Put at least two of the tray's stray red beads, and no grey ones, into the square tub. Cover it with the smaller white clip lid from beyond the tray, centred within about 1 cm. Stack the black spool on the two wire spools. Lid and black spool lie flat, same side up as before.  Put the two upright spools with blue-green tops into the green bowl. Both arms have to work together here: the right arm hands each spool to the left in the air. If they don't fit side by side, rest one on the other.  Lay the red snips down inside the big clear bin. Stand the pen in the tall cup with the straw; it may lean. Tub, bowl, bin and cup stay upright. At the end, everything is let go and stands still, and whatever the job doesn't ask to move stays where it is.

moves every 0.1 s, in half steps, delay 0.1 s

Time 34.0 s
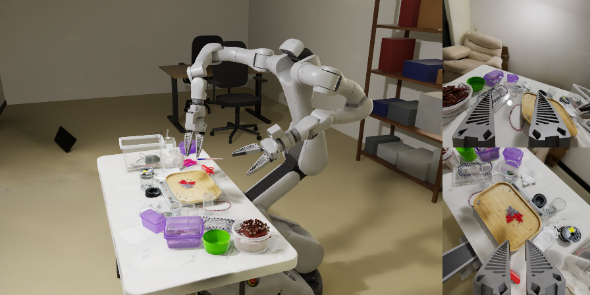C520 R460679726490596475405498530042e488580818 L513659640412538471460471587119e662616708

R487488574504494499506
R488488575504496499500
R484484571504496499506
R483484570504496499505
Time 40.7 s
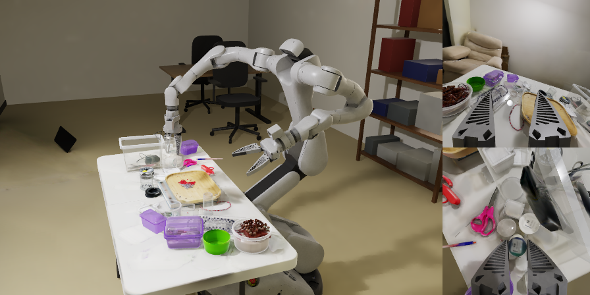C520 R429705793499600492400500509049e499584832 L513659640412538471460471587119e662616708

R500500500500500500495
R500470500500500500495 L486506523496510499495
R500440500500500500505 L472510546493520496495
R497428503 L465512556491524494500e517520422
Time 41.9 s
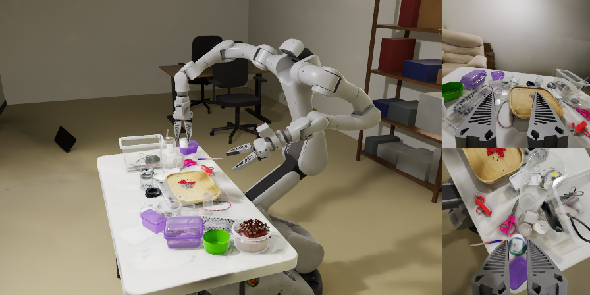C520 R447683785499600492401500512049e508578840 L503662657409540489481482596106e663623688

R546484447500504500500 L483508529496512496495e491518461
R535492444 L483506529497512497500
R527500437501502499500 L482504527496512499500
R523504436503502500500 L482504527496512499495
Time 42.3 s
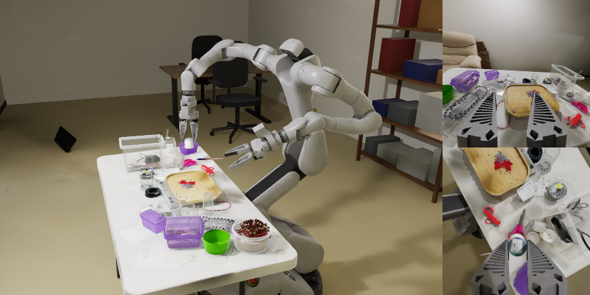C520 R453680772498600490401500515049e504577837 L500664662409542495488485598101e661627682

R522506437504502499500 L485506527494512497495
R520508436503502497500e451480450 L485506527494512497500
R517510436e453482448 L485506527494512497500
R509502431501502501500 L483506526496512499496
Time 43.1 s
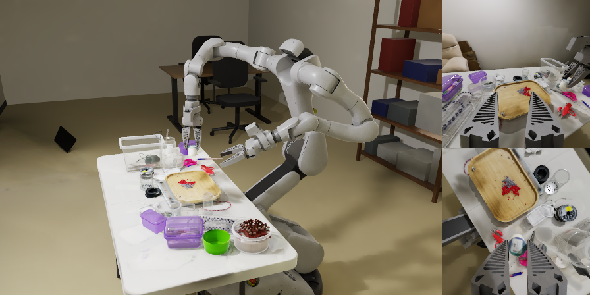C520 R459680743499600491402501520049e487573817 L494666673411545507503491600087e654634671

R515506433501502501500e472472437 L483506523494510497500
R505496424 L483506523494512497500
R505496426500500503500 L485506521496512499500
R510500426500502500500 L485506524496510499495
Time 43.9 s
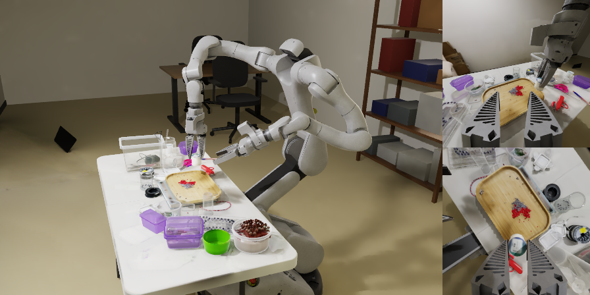C520 R465682716499600492403501524049e480568792 L488668683414548517517497598079e643641661

R507498429 L485506521496510499500
R506500453 L490504513497506500500
R508502463 L492504509497506500500e481502476
R509502464 L492504511496506499500e478504476
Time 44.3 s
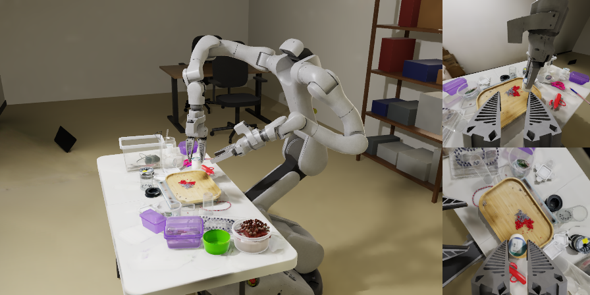C520 R466681706498600492403500525049e479567781 L486669687415549521523499597076e638643657

R509502464500502500500 L490502510
R507502470e504488467 L493502507499504499500
R505502474e505486472 L494502503
R503498480 L496502504
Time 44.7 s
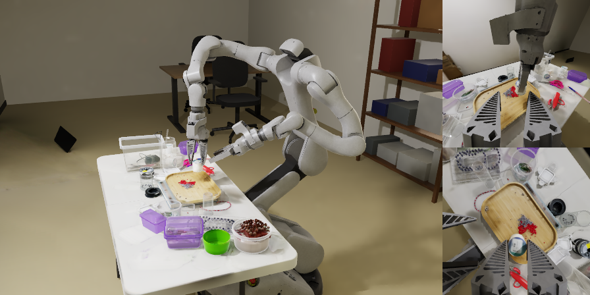C520 R467682700498600492403500526049e479567776 L484670688416550522525500597076e635644654

R503498483 L497502506499502499500
R503500486 L499504504
R505500486 L499502504499502499500
R507500487 L497502503e493498485
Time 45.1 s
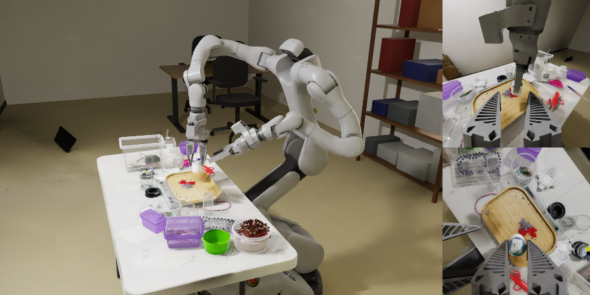C520 R467681697497600492404500526049e480566773 L484670690417551523527500596076e633644653

R508502489 L497502503500502500500e493496485
R507502493e503490489
R506502497e503488491
R500498497
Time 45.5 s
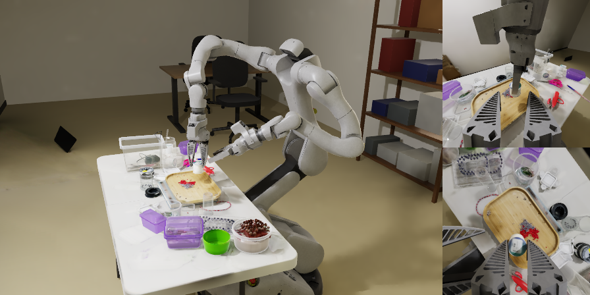C520 R468682696498600492403500526049e480565771 L484670690417551523527501596076e633644652

R503498497
R501498499
hold
hold
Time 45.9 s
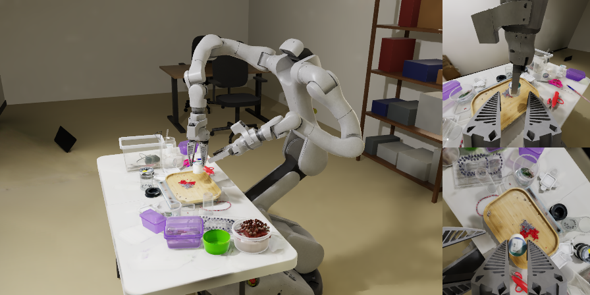C520 R468681696498600492403500526049e480564771 L484670690417551523527500596076e632644652

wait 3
L475514506
L452526512
L444524507497496500500
L463510498
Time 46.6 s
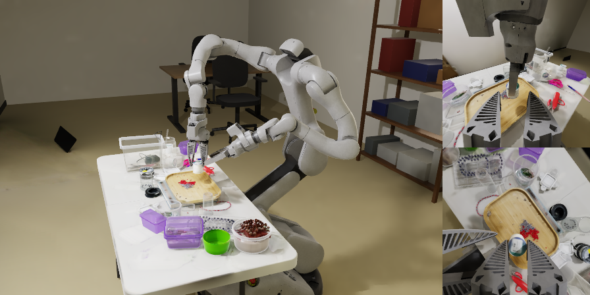C520 R468681696498600492403500526049e480564771 L477675693417551524528500596076e626647651

L472510498
L472516500
L472514500
L476508499
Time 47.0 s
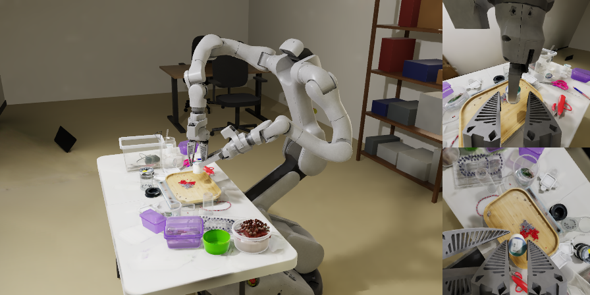C520 R468681696498600492403500526049e480564771 L472677694417552523527500596076e620649652

L479508499
L484504499
L489504497
L489504497
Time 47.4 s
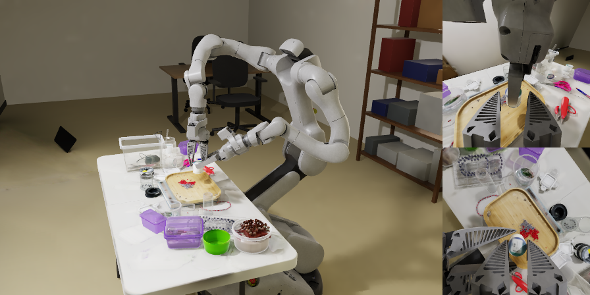C520 R468681696498600492403500526049e480564771 L469679694417551523527501596076e617650652

L487504499
L486504500
L487504499
L491502497499500501495
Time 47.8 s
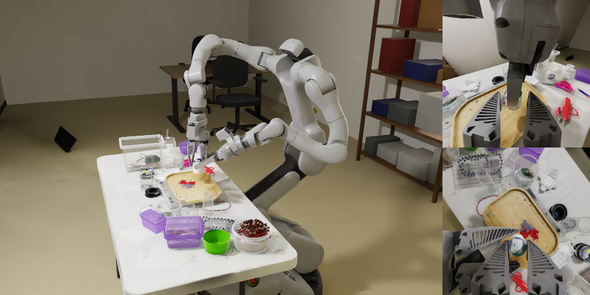C520 R468681696498600492403500526049e480564771 L467680695417551523527501596076e616651652

L496500496499500501495
L497500497499498501490
L499500499500498500490
L501500499500500500490
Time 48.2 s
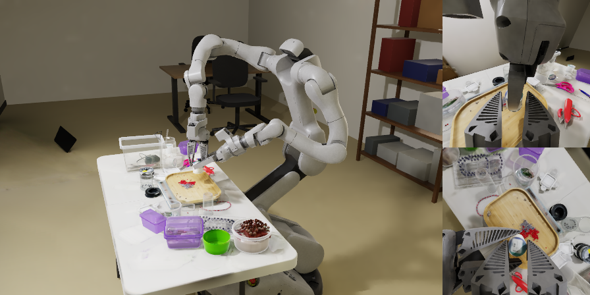C520 R468681696498600492403500526049e480564771 L466680695417551523527501596061e615651652

L501502499500500500490
L501502499500500500490
L501502501500500500490
L501500501500500500490
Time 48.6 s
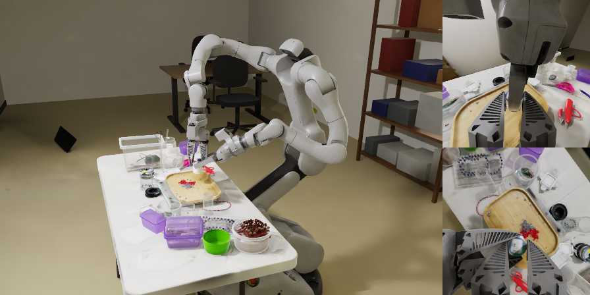C520 R468681696498600492403500526049e480564771 L466680694417551523527501596049e615651652

L500500500500500500490
L500500500500500500495
L500500500500500500495
L500500500500500500495
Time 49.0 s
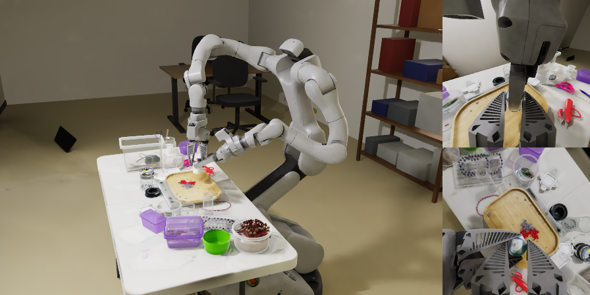C520 R468681696498600492403500526049e480564771 L466680694417551523527501596048e615651652

L500500500500500500505
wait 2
R500500500500502500514
R500500500500502500514
R500500500500500500510
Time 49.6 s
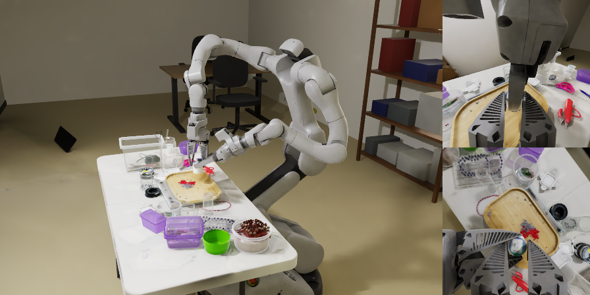C520 R468681696498600492404501527060e480564771 L466680695417551523527501596048e615651652

hold
R500482503
R500462503
R502442510
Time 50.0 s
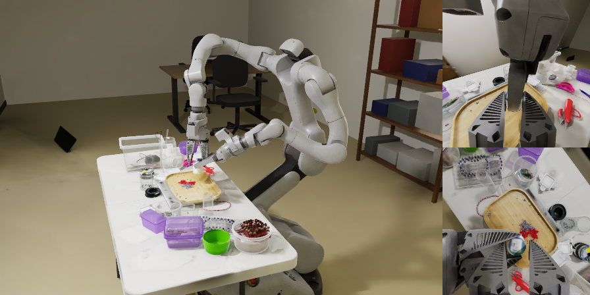C520 R468678696498600492404500527061e481561772 L466680695417551523527501596048e615651652

R503430514
R502434516e510446515
R494466538500506500500e506462531
R484494560500508500500
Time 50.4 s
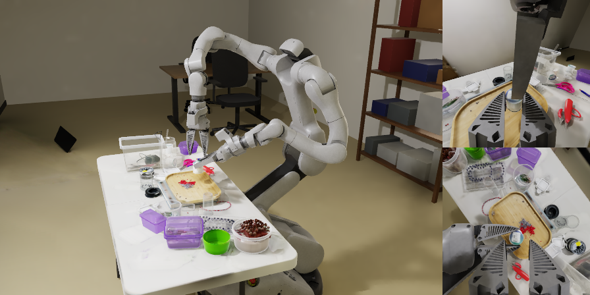C520 R468668701498600493404500528061e482555776 L466680695417551523527501596048e616651652

R484506565501508499500
R483508567501508499500 L507496473500496500500
R480510570500508500500 L515490447500492500500
R481510568500508500500 L519488443500492500500
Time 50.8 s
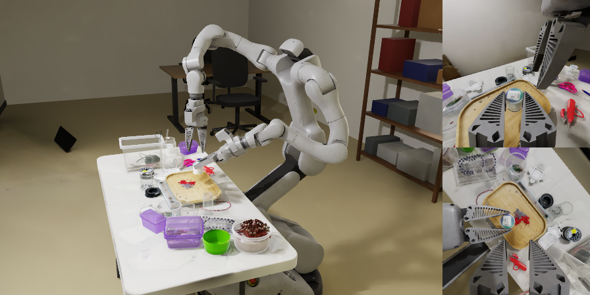C520 R465670714499600494405501533061e482554787 L467679688416550519523502597048e618650652

R483510567500510500500 L522490446501492499500
R481510568500510500500 L523490442501492499500
R481510568500508500500 L523490442501492499500
R483512567501508499505 L520492442501492499500
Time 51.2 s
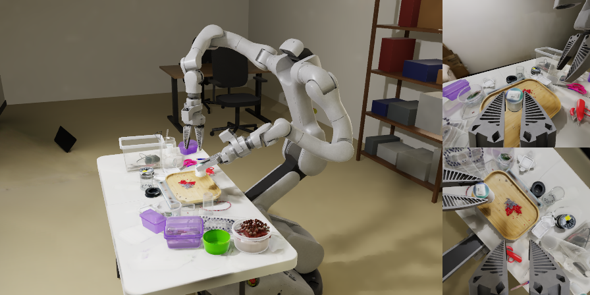C520 R461672728498600494408500538061e483555798 L471676675415550514517502599048e624648652

R485512570501508499505 L520492442501490499500
R487512571501508499500 L520490442501490499500
R487512571500510497500 L520492442503492500500
R485512570500510497500e521502548 L519494440501492501500
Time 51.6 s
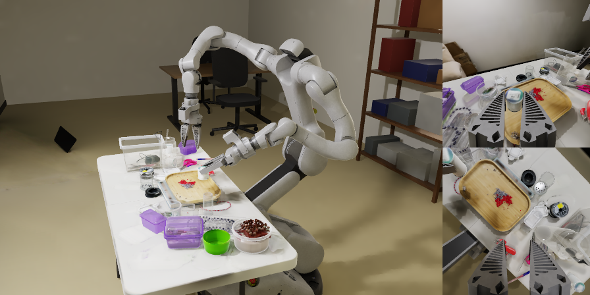C520 R457675742498600495410500543065e486557808 L475674661414551508510502599048e629646652

R485512570501508499500e519500544 L516494443500492500500
R480506561500508500500 L516498440501490499500
R481508563499508499500 L516498438503490500500
R483512567500508497500 L516500440503492500500
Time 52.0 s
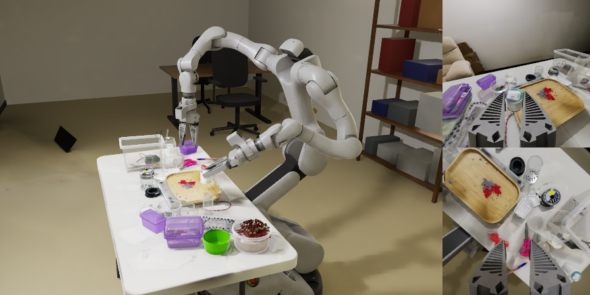C520 R453677756498600496412500548065e489559817 L478673647414551502503502600048e633644652

R483512567501510499500 L513502440501492499500
R480512570501510499500 L512502436500490500500
R480512567500508500500 L512504436501490501500
R480512567500508500505e520502528 L510504438503490500500
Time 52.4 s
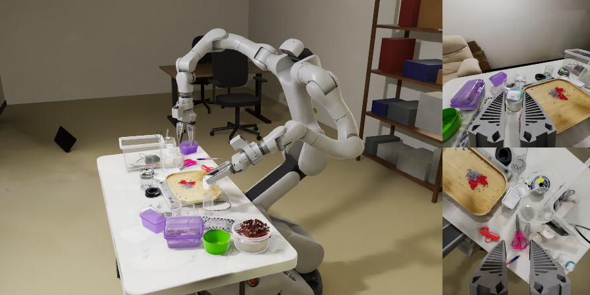C520 R449680769498600497415500553065e493562824 L481673634414551496496502600048e635643653

R480512567500510497505e517498522 L512506436503490500500e506492491
R470504557500508500500 L510506438501492501500e505492489
R468508558500508500500 L507508432499492501500
R473512563500510500500 L509512433500490500500
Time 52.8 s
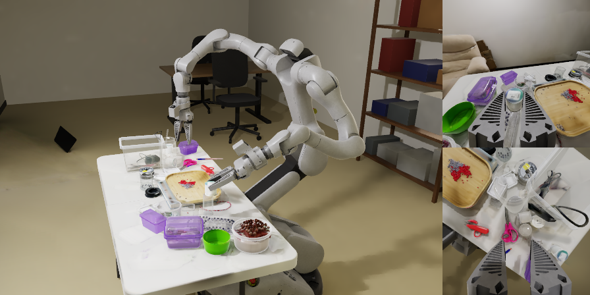C520 R444682783500600499418500557069e496563828 L484675620414551490490501599048e636642652

R474512561500510500500 L508510435500490500500
R473512560499508499500 L505506435500490500500
R470512563499508499500 L503508431500490500500
R471512561500508500500 L503510433501492501500
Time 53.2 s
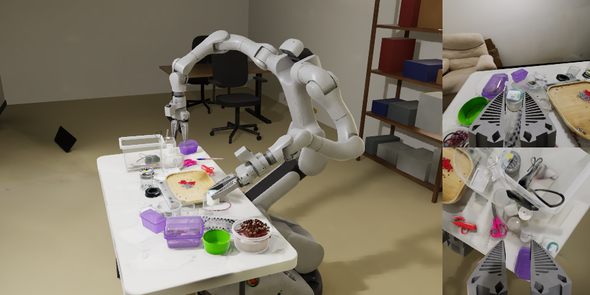C520 R438685796500600499421501562069e498565830 L486678606416552484482501598048e635642651

R473514560501510499500 L503510433500492503500
R473516563501510499500 L505510432499490501500
R471516564501508499500 L505510432500490500500
R473516563501508499505 L505508429500490500500
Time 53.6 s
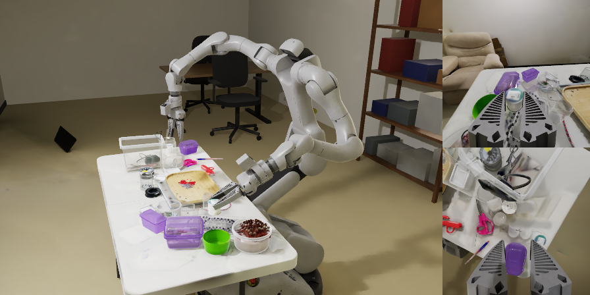C520 R432687809500600499426501567069e498567831 L488681593417552478475501597048e634642649

R473518563501508499505e496528499 L503508431499492501500
R475518557501506499500e496530499 L502508435499492501500
R491518536 L501504459
R489522520 L500508469
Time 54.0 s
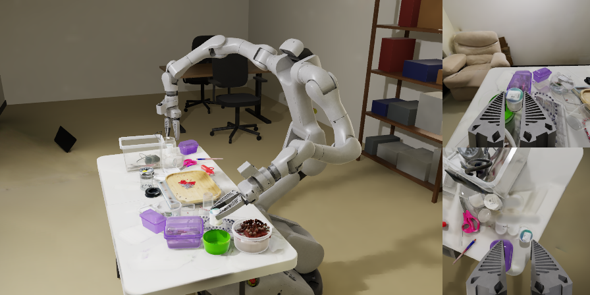C520 R427689820501600500428500570072e497571830 L489684582418552474470501595048e631642647

R482524510500502500500 L500512469499498501500
R483526509 L500514469
R489524506 L498510476499498501500
R492520503 L497508480
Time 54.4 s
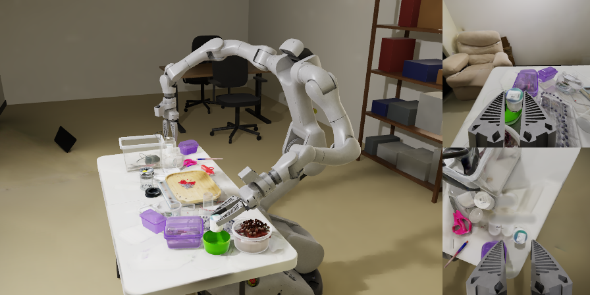C520 R423693822500600501429499570072e495574828 L489687576419551473469501595048e630642646

R493516502 L497506486
R496514499499502499500 L497502489501498501500
R496512499 L497502489
R496512499 L497504489
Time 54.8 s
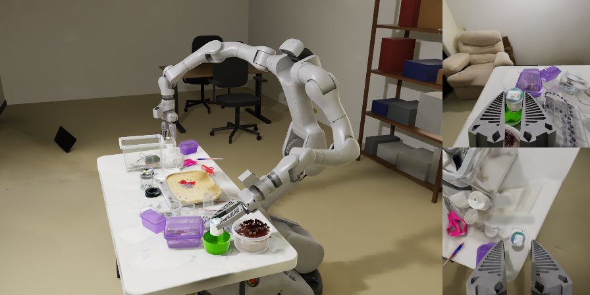C520 R421696823500600501430500571072e493576826 L489688574419551472468501595048e630642645

R494512497 L497504489
R497510497 L497500492
R500508497 L497498494
R501504496 L497496497
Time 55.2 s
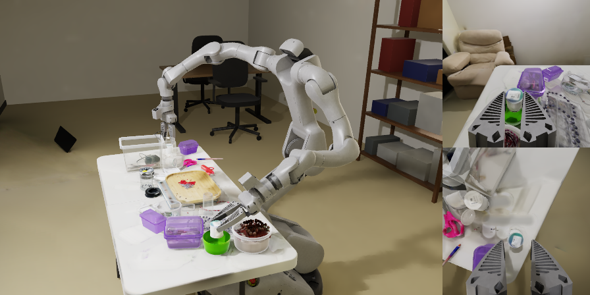C520 R420697824501600501430500571072e492577825 L489690572419551472468500595048e629642645

R501502493 L497496497
R501502493 L497496497
R500502494 L497496497
L499496499
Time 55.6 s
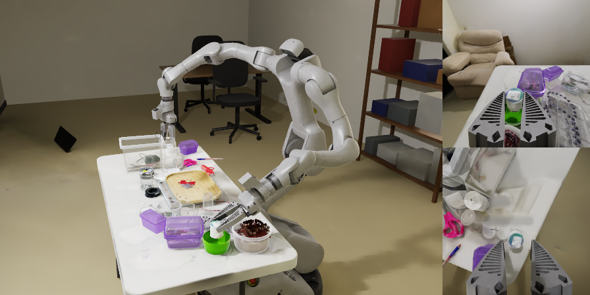C520 R420697823501600501430500571072e492577825 L489689572419551472468501595048e629642644

hold
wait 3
R501500499 L499504501
R501500499 L497510500
R503502500 L499514499
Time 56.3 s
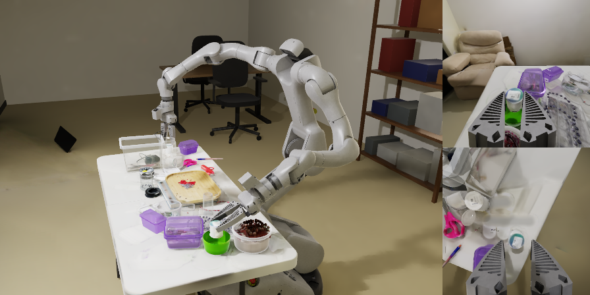C520 R420698823501600500430501571072e492577824 L489690572418551472468501595048e629642644

R503502500 L500514500
L499514501
L499516501
R500500500 L499516501
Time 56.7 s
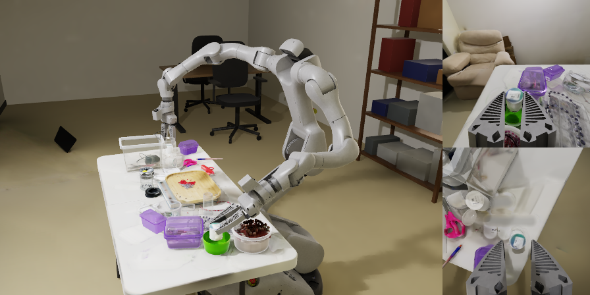C520 R421698822501600500429501571072e492578825 L489692571419551472468501595048e628642645

L499516504
R501504501 L499514504
R501510501 L499514501
R501514501 L500514500
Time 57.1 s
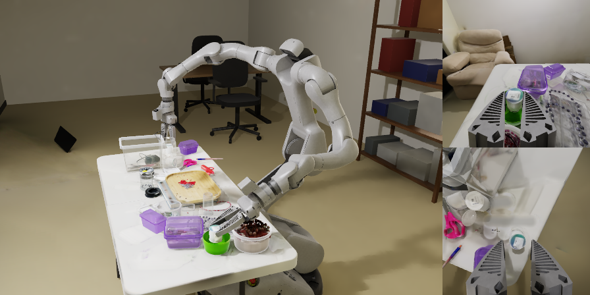C520 R421698822501600500430501571072e492578825 L489694572419551472468501595048e628643645

R501516501 L499514501
R500514500 L500512503
R500514500 L500512503
R500514500 L499514501
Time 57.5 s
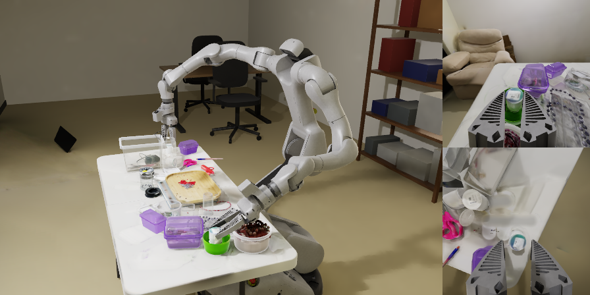C520 R421701822501600500430501571072e492579824 L488696571418551472468501595048e628643645

R500516497 L497516503
R500516497 L497514503
R500512500 L500510503
R500510500 L500510503
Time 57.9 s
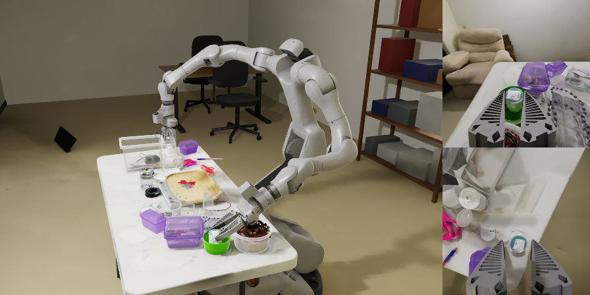C520 R421703822501600500430501571072e492581824 L488698571418551472468501595048e627643645

R499512499 L500512503
R499510499 L500510503
R500506500 L500506503
L500504503
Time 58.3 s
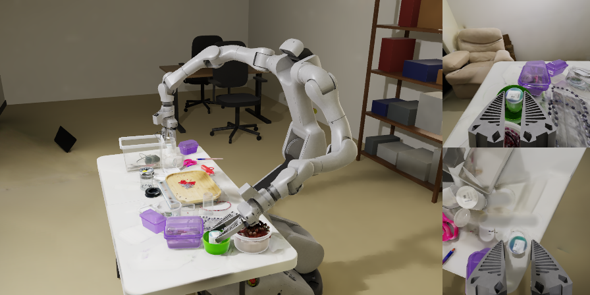C520 R421704823501600500430501571072e492581824 L488699571419551472468501595048e627643645

L500504503
L500502503
L500502503
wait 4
R500500500500502500495 L499502501500500500514
R500500500500502500495 L499502501500500500509
R500500500500500500490 L500500500500500500505
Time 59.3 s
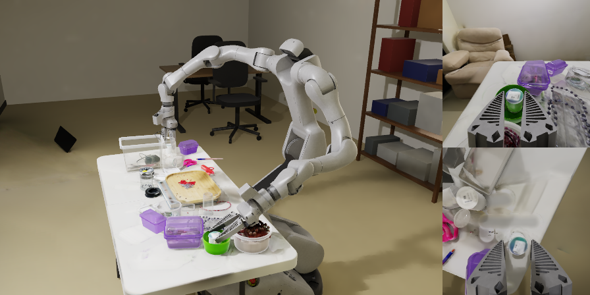C520 R421705822501600500430501571068e492582823 L488700572418551472468501595057e627643645

R501500501501500499490
R501498501501500499490
R501500501500500500490
R501500501500500500490
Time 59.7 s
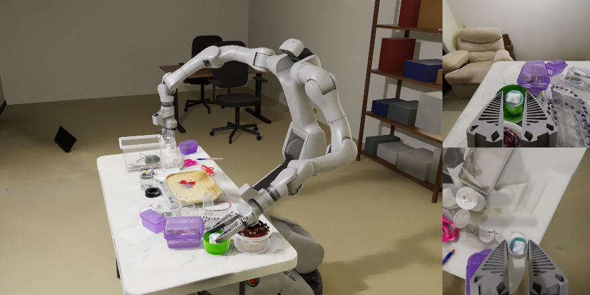C520 R421705822501600500430501571051e491582823 L488700572418551472468501595057e627643645

R501500501500500500490
R500500500500500500495
R499498501500500500495
R499470501500500500495 L509490503
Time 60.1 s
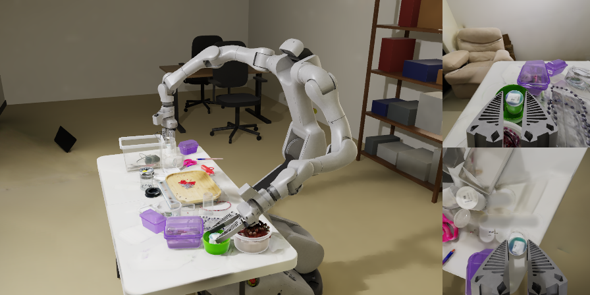C520 R421705822501600500430501571050e492580824 L488700572418551472468501595057e627643645

R500440500500500500505 L516478504
R499432499 L520480508
R500416492 L536466518501500499510
R505400483 L553446526501500499510
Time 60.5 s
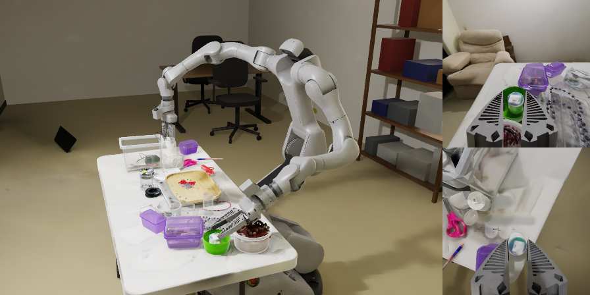C520 R422693822502600501430501571050e493575826 L492693572418550471468501595060e631642647

R515426459499496501500 L539452543501504499511
R526462442500492503500e519482521 L519468555501506499507
R536482437499492501500e517496520 L509470556501508501500
R540490441499494499500 L502472555501508501500
